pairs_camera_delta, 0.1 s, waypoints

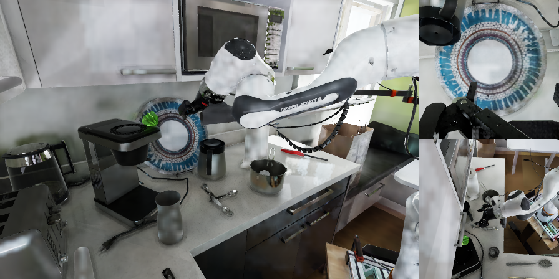R -54 -82 753, -37 37 85, -89 12 -44, 88. Camera 562, 1 -93 -36

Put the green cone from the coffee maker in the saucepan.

position x=-89 y=-21 z=-82 rotation rx=+9.5 ry=-12.2 rz=+0.2 grip=-1
